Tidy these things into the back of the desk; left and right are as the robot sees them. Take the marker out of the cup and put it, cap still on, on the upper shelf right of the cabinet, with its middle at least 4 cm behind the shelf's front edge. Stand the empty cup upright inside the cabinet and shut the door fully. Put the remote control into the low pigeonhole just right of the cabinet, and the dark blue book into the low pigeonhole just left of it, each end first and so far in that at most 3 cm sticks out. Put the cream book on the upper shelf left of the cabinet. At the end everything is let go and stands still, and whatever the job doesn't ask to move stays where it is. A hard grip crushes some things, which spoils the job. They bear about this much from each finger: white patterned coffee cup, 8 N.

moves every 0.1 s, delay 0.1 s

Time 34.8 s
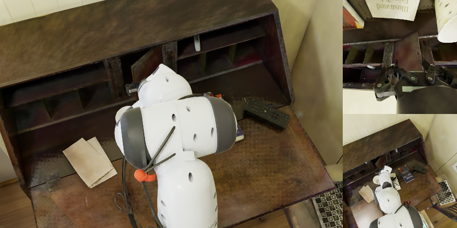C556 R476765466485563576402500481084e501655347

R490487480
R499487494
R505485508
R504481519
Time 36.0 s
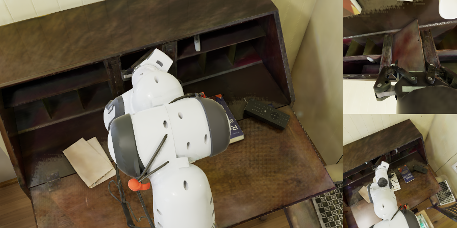C556 R478757471488564576401501483084e500652342

R538497468495506500500
R541496469494506500500
R541496469494507501500
R542496472494507501500
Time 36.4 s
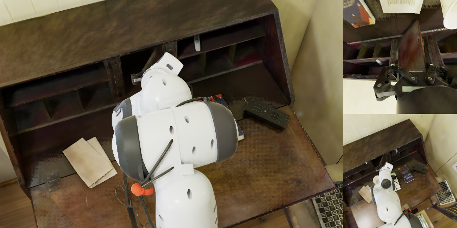C556 R487757466492567574401502488084e502650339

R542495475495507501500
R542495479495507501500
R542495481495507501500
R539495485496506502500
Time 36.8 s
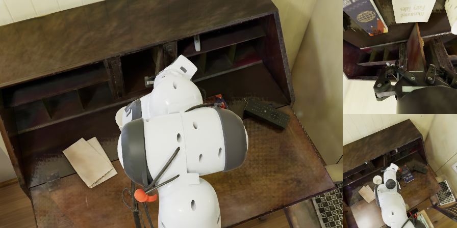C556 R499757462497570571400502494084e505647335

R535495488497505502500
R529497490498504502500
R518498490498503501500
R511499491
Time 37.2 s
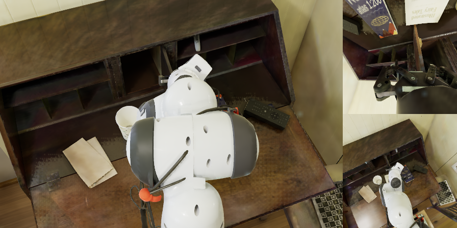C556 R510756462500571570400502499084e509646334

R507498492
R509498493
R511498494
R511497495
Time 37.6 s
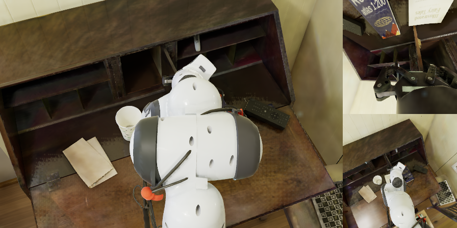C556 R512757462500571570400502499084e510646334

R509497496
R508497497
R505497497
R503498497
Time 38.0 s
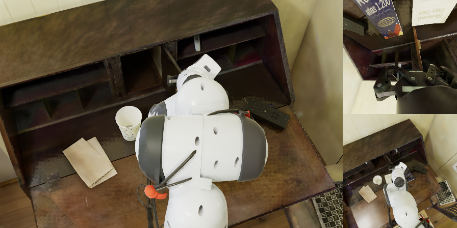C556 R515756462500571570400502499084e512646334

R501498497
R499499496
R499499496
R499499496
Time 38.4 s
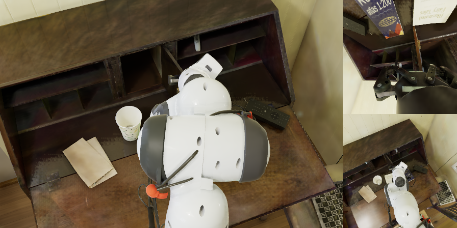C556 R515756462500572570400501499084e513646333

R500498496
R500498497
R500497498
R499498498
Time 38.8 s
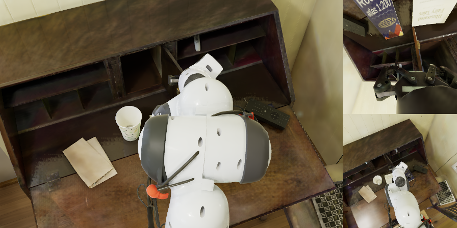C556 R515756462500572569400500500084e513646333

R499499498
R500501498
R500501498
R500502498
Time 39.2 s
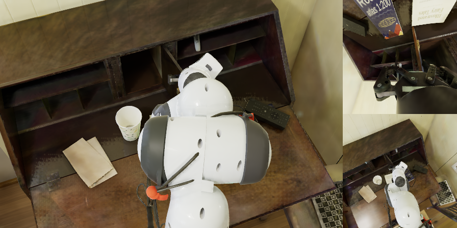C556 R515756461500572569400500500084e513646332

R500502498
R500501498
hold
hold
hold
